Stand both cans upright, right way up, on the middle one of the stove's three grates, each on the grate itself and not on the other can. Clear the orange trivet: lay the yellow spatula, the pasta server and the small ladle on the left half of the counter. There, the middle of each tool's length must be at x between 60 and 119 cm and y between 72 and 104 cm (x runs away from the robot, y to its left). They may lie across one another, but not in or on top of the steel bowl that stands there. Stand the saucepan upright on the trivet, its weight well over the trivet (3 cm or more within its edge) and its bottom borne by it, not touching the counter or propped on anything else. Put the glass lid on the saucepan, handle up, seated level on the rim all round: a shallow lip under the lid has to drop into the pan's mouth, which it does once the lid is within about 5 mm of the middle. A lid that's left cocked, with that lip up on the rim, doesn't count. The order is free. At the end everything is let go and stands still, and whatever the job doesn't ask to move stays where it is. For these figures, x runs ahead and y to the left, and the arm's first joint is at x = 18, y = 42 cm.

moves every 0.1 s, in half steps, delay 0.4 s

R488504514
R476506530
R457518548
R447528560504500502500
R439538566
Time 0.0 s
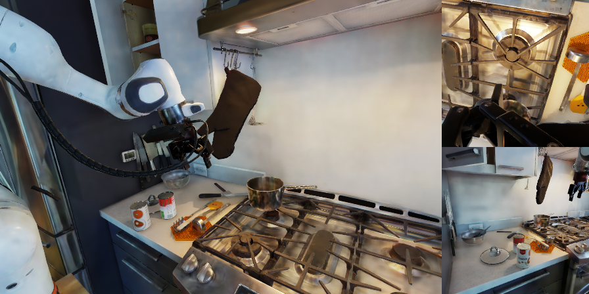C515 R476562415525596509415518549088e377475325

R439546566506500505500
R440550564508500506500
R441552562508500506500
R442552560508502506500
R440552559508502506500
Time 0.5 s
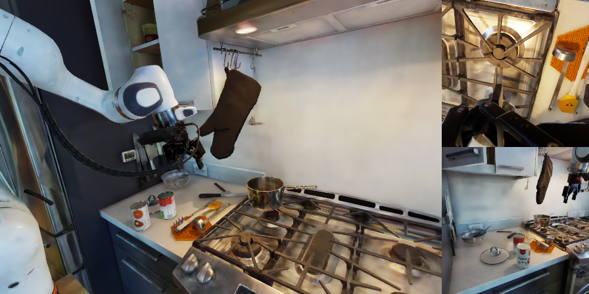C515 R466567424524596510414517548088e378474327

R439552561508502506500
R439552561508500506500
R439554561508500506500
R441554562508500506500
R441554562508502506500
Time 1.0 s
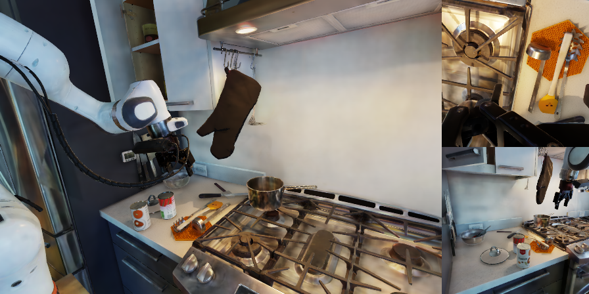C515 R456575433521597513413513547088e380474331

R439554561508502506500
R438554563508502506500
R438554563508502506500
R438554563508502506500
R439554561507500508500
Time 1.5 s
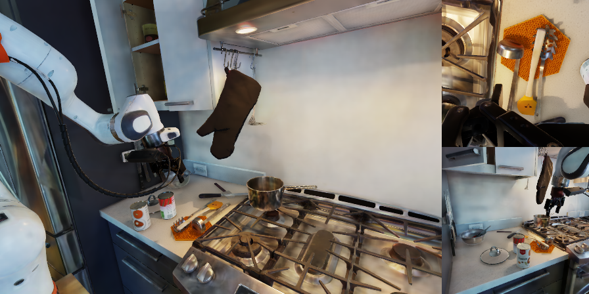C515 R445585443518597516412509546088e383473337

R440554564507500508500
R442554565507502508500
R444552570506502505500
R446552571504502505500
R464538558
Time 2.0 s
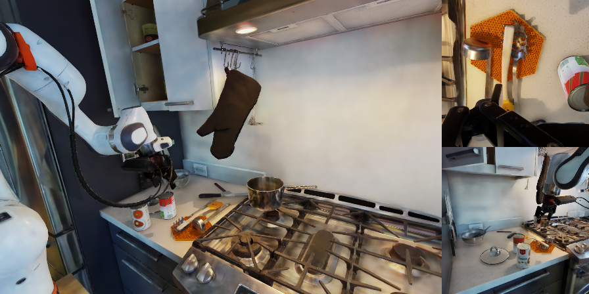C515 R433595453515597520411505545088e387474345

R472536555
R478532552
R479530550
R483522541
R489522539
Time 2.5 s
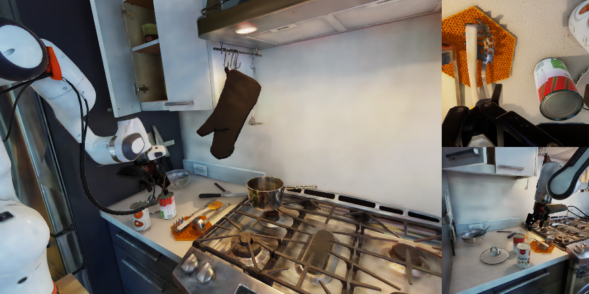C515 R422604463512597522411501545088e391476356

R492518537
R495518536
R494516533
R496514529
R499512529
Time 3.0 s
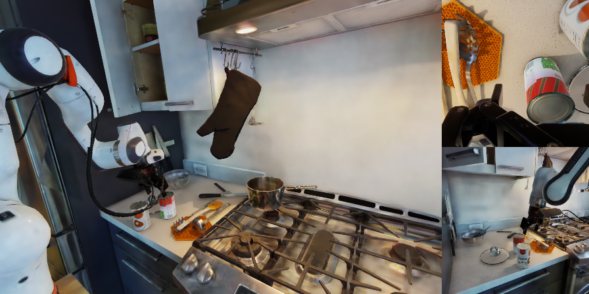C515 R418609468512597522411501545088e394478362

R501512530
R503512529
R503510524
R505506521
R505502516
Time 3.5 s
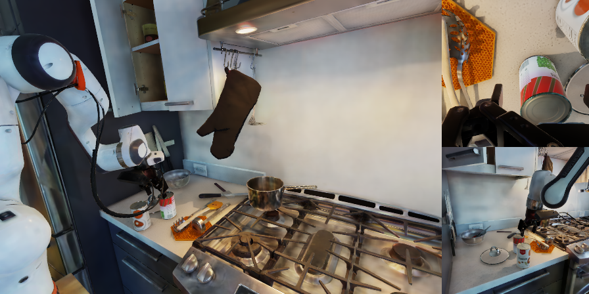C515 R417611471511597521411501545088e396479366

R506500514
R504498513
R505498512
R503500511
R504502506
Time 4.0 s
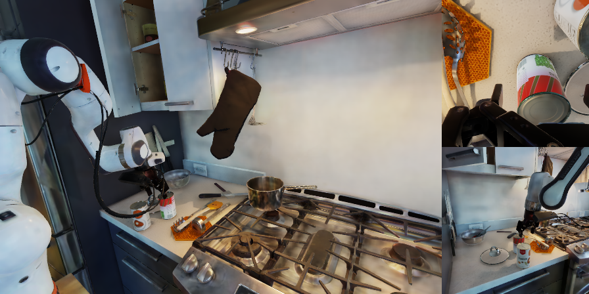C515 R417613473511597521411500545088e397480368

R503502504
hold
hold
hold
hold
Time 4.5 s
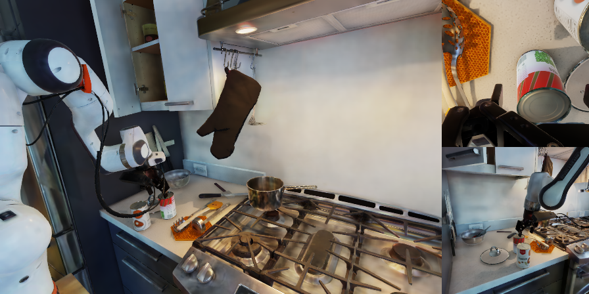C515 R418613474512597522411500546088e397480369

R496508512
R494516521
R498528535
R505538543
R513542545
R516540544
R517534538
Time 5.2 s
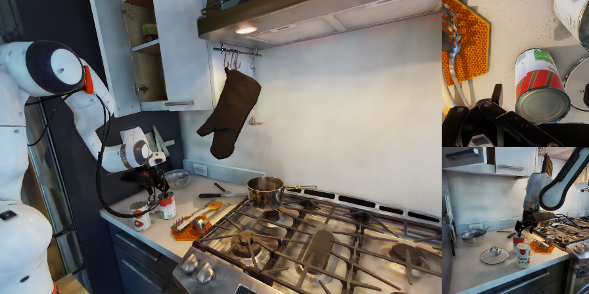C515 R417614476512597523411501546088e398481370

R512526533
R510520528
R508514524
R507512522
R505508516
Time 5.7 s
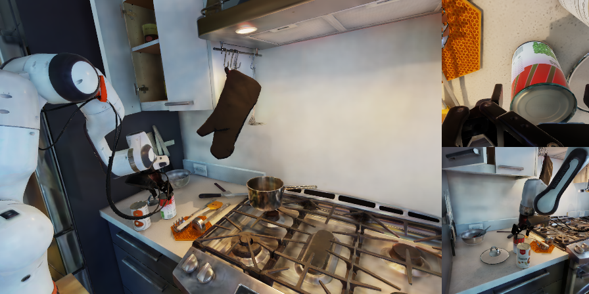C515 R419620482512597522411501546088e401486378

R506510514
R506510514
R505510512
R503506511
R501504507
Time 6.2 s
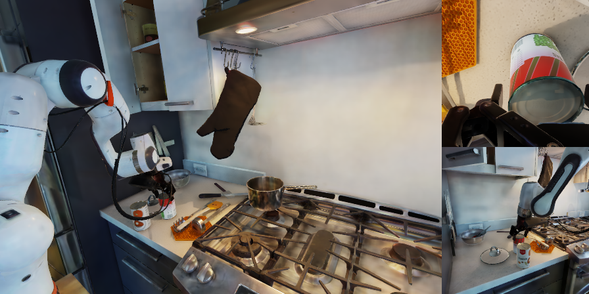C515 R421623486512597522411500546088e403489382

R500500504
hold
hold
hold
hold
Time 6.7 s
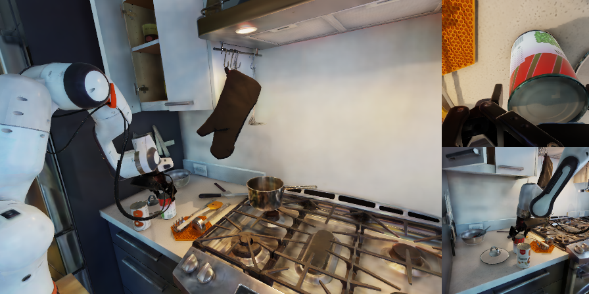C515 R422624487512597522411500546088e404490383

hold
R500500500502500501460
R500500500502500501460
R501500498500500500460
R499502497499500502460
R499502497499500502460
R499502497499500502460
hold
